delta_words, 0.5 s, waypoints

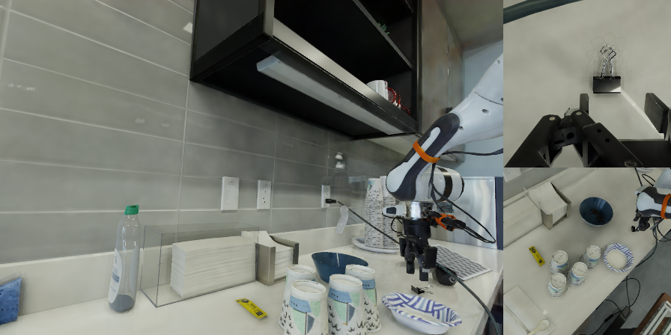R 513 229 759, 2 100 -1, -3 -1 -100, 60. Camera 283, -1 -8 100, 100 -6 0

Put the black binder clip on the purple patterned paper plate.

R right 5 down 41 away 7 tipaway 1 ccw 3 tipleft 1 close 1
